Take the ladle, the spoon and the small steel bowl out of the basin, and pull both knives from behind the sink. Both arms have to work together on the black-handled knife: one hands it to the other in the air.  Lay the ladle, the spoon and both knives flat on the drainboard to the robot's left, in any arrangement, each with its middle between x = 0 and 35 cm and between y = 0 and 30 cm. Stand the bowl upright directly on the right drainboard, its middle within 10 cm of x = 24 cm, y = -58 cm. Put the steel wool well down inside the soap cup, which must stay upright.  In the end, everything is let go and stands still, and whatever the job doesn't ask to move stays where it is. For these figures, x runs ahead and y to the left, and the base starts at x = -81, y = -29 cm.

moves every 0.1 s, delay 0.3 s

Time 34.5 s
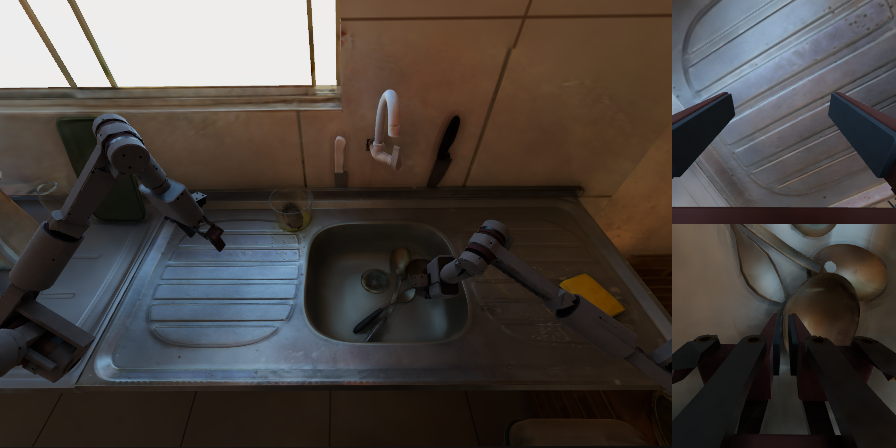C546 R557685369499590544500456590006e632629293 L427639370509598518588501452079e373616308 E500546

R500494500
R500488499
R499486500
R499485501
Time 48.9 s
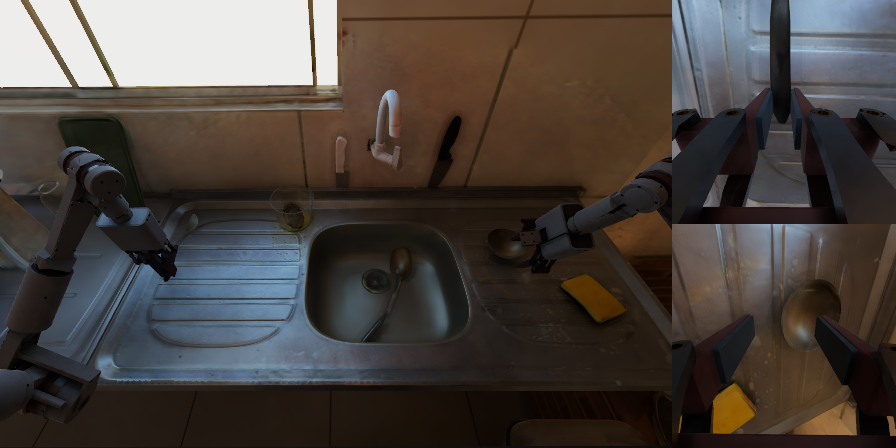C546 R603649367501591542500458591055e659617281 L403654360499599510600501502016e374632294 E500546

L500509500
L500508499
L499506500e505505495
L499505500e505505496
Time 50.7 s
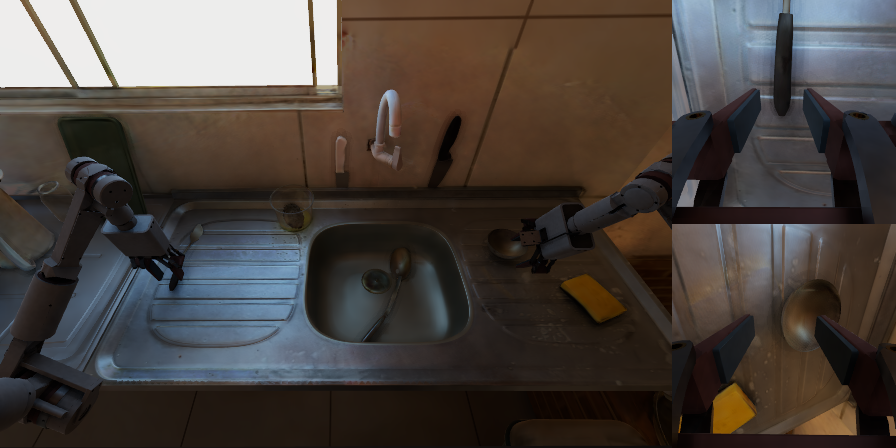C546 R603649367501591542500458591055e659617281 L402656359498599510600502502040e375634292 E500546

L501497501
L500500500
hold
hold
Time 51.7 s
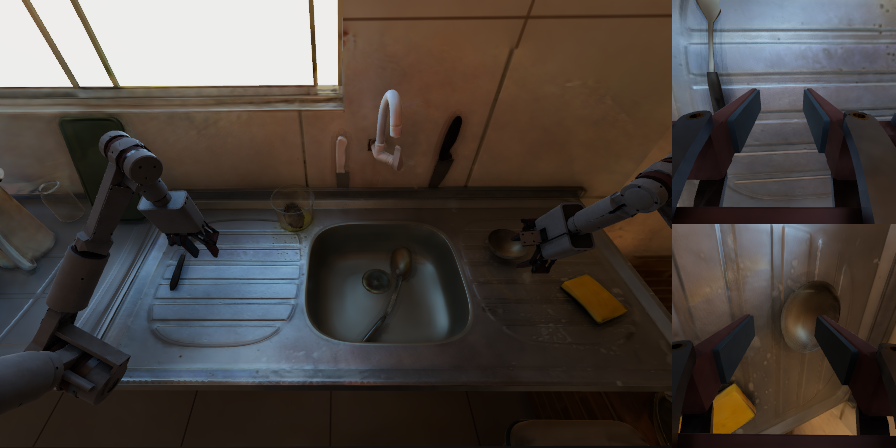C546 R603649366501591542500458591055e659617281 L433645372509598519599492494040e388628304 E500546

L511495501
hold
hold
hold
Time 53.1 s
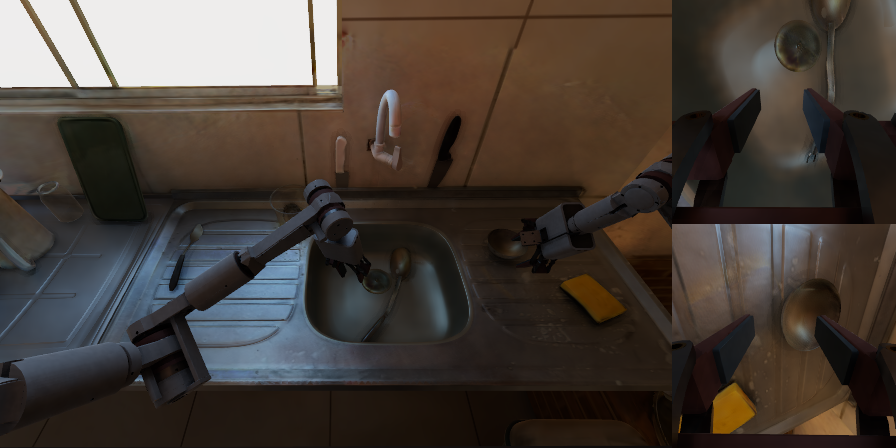C546 R603649367501591542501458591055e659617281 L518671359520597516588489454040e428625307 E500546

L503500498
hold
hold
hold
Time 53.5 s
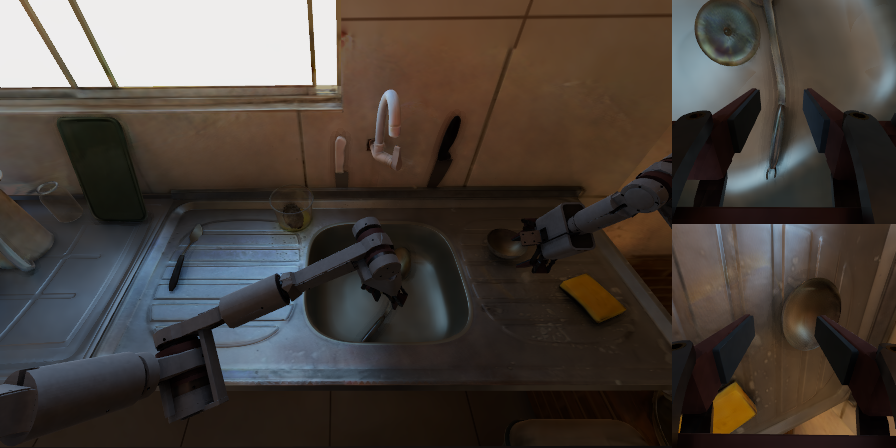C546 R603649367501591542501457591055e659617281 L530676352521596516584491447040e436625304 E500546

L501506500
L502511501500499500500
L502513501
L503514501
L502513500e506507489
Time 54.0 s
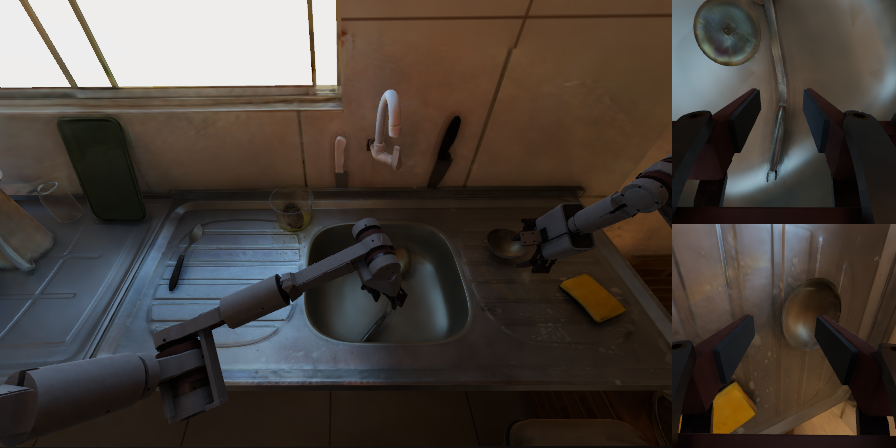C546 R603649367501591542501458591055e659617281 L530677353521596516584491447040e436626303 E500546

L501513500500499500500e506509488
L502514499
L501514499
L500513499
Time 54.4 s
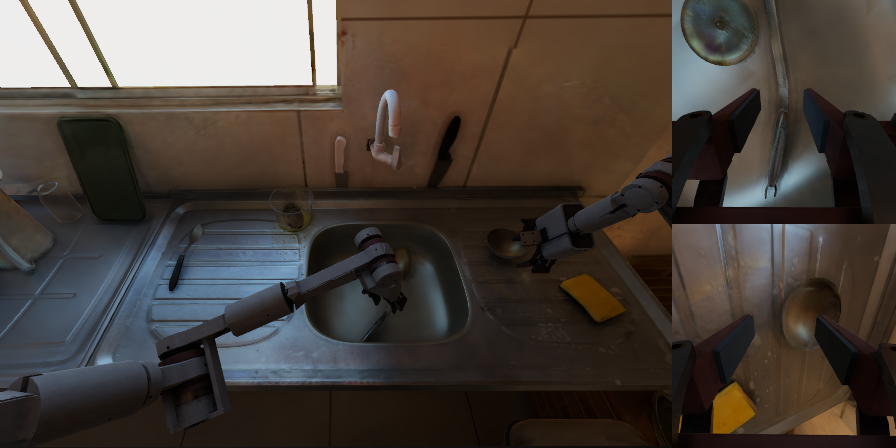C546 R603649367501591542501458591055e659617281 L530683353520596517585491448040e438627301 E500546

L500513500
L499508500
L499504500e504504493
L500504500e505504492
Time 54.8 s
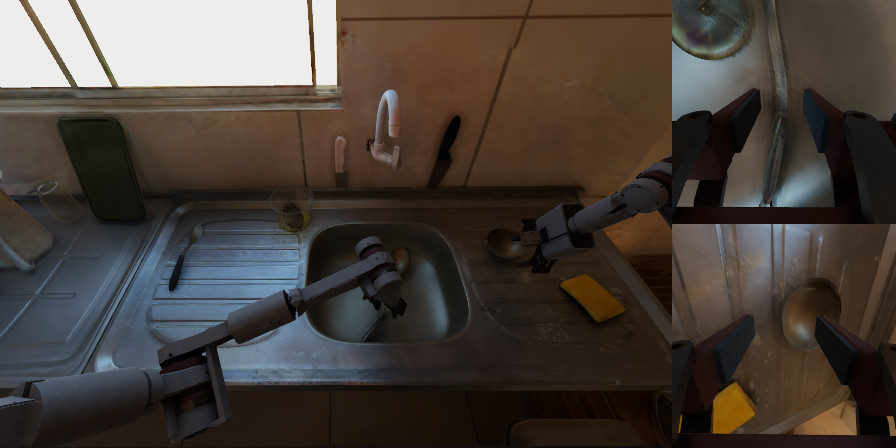C546 R603649367501591542501458591055e659617281 L531689353521596517585490449040e438630298 E500546

L501502499500500500460
L500500499500500500460
L500500499500500500474
L500500500500500500491
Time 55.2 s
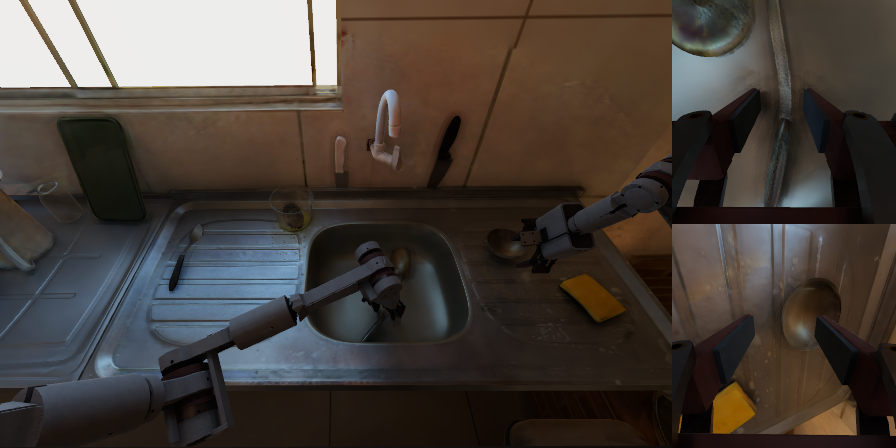C546 R603649367501591542501458591055e659617281 L531691353521596517585491448033e439631297 E500546

L500500500500499500491
L500500500500500500491
L500494500
L500488500
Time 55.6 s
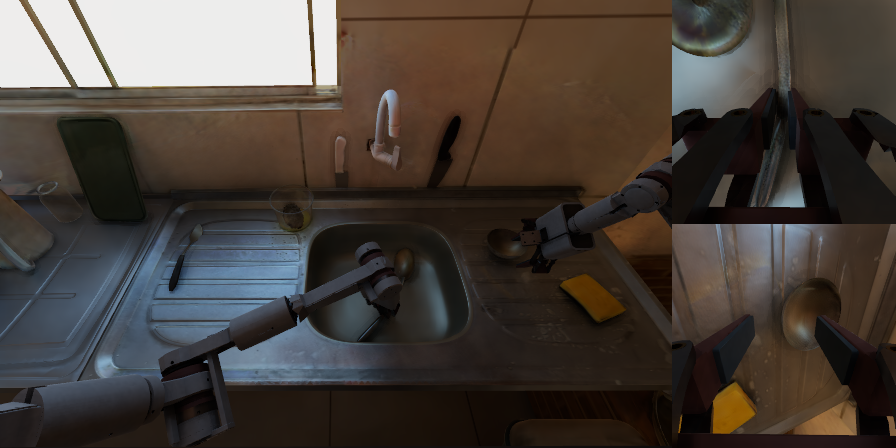C546 R603649367501591542501457591055e659617281 L531691353520596517585491448010e439631297 E500546

L501486501500503500491
L501486502500506500491
L500486503500506500491
L500486502500506500491
L500486502500506500491
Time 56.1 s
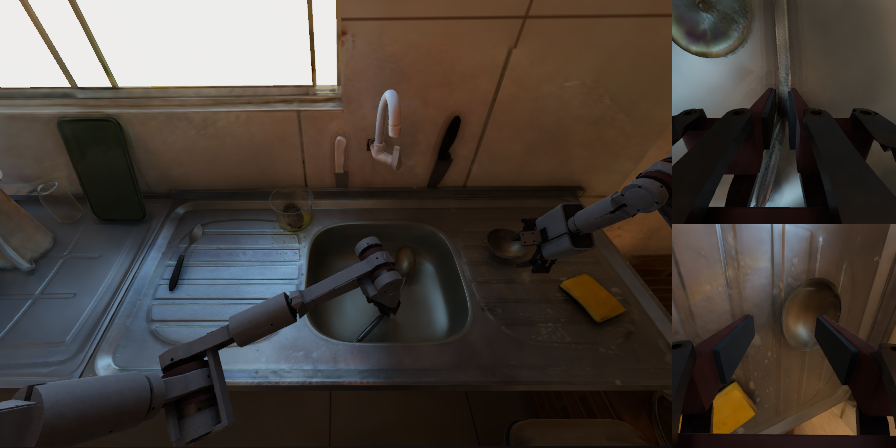C546 R603649367501591542501457591055e659617281 L531688353521597516584491446010e439630298 E500546

L500486503501506500491
L500491502501504500491
L500497501
hold
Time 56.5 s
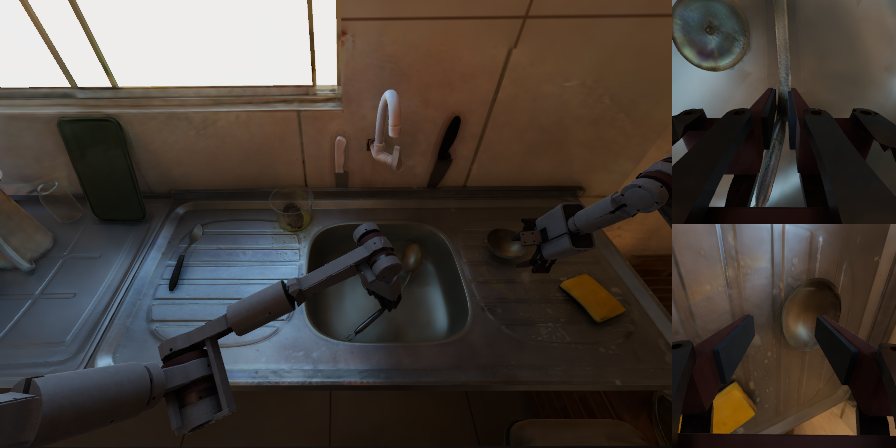C546 R603649367501591542501457591055e659617281 L531682353522597514578491439010e439627300 E500546

hold
L499495500e499500500
L496480500500501498491e497501500
L492462500500501495491e495502500
L485447501501501494491e493503500
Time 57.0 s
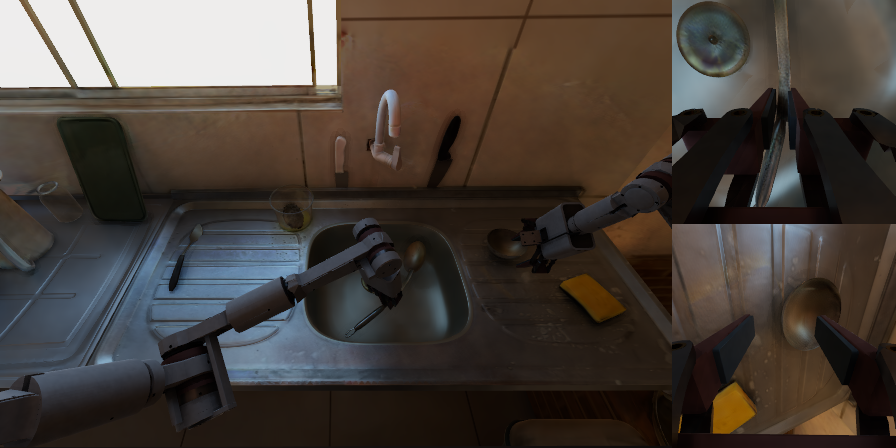C546 R603649367501591542501457591055e659617281 L531679353522597513577491437010e438627301 E500546

L475438501502502493491e492503500
L467434500503502492491e491504500
L459434499504502493491e491503500
L454440497505502493491e491503500
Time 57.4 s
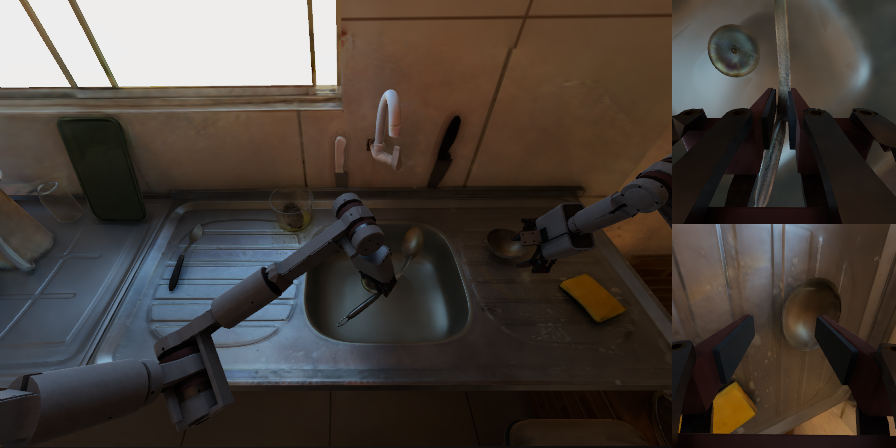C546 R603649367501591542501458591055e659617281 L526662353529595514575486435010e437627301 E500546

L453449496505500494491e491503499
L456459495505500496491e493502500
L465470495505500496491e495502500
L479483497503500498491e496501499
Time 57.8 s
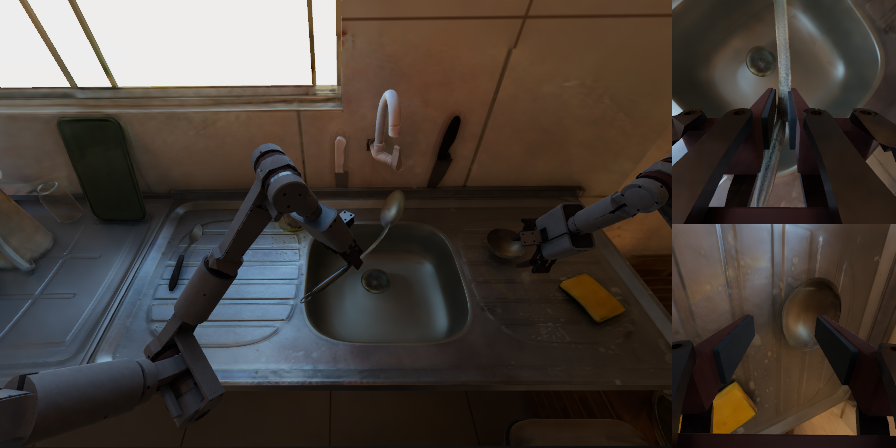C546 R603649367501591542501458591055e659617281 L507635352539590518572483433010e433629301 E500546

L493494498e499499500
hold
hold
hold
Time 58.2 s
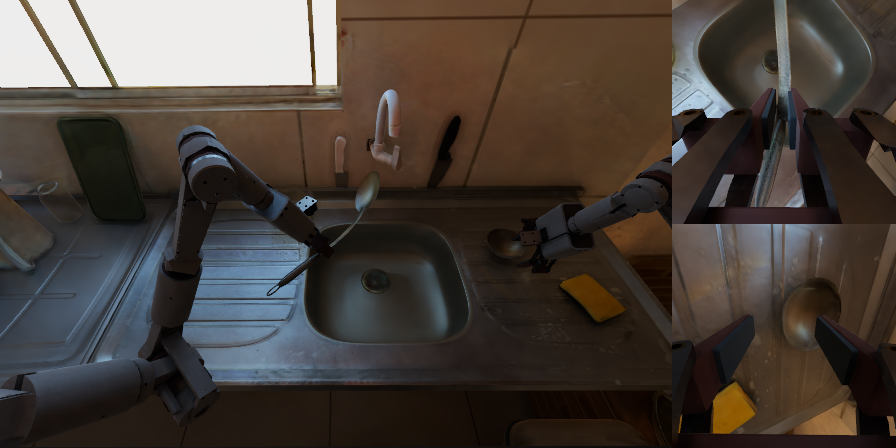C546 R603649367501591542501458591055e659617281 L494624350542588523571484432010e431630301 E500546

hold
L494500506500498500491e500501499
L474503520500491500491e500504495
L449508534499483500491e500507491
L426517537497477501491e500510487
L408527531495473503491e501511484
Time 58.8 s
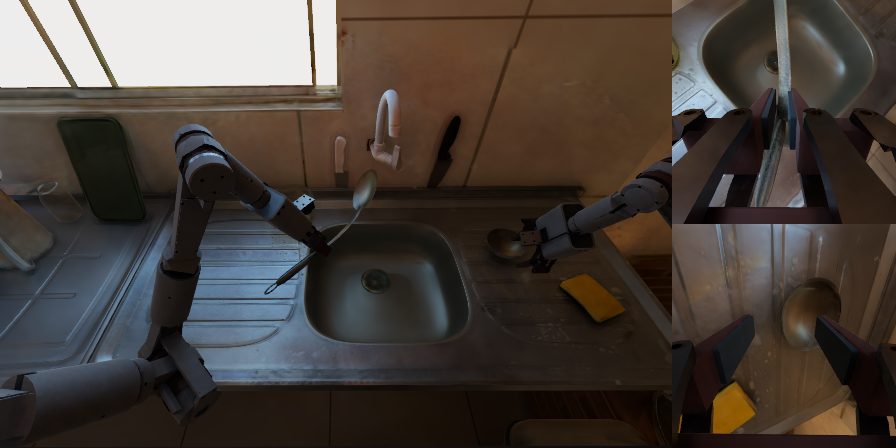C546 R603649367501591542501458591055e659617281 L491624353541588525574484434010e431630301 E500546

L400536515492472504491e502512483
L402540497490473504491e502511483
L413539484489476504491e502509485
L434533478489482504491e502506488
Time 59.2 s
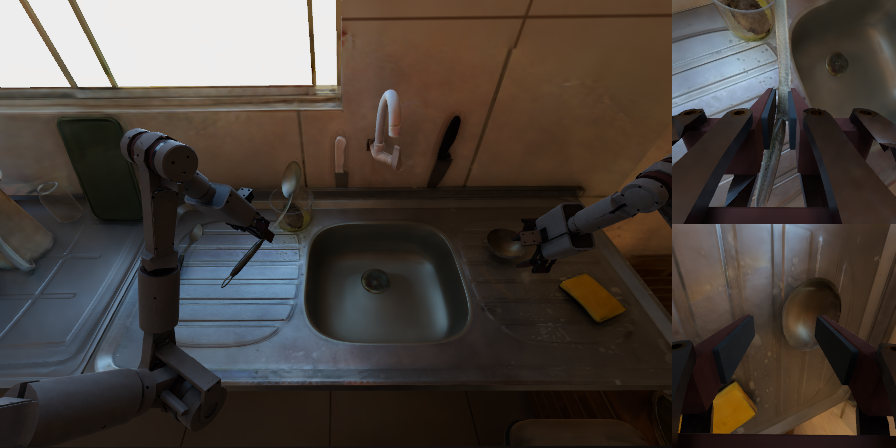C546 R603649367501591542501458591055e659617281 L450636368524591532594485471010e431634295 E500546

L462520483493489502491e501504493
L487507494498496500491e501501497
L498501499
hold
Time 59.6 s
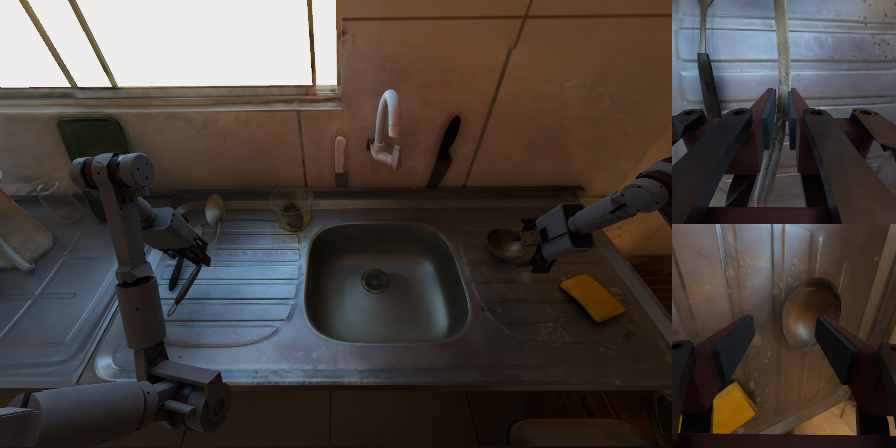C546 R603649367501591542501458591055e659617281 L422648362511596525599489498010e431637290 E500546

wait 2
L501505500
L503511500
L502513500e483510492
L501513500e476511493
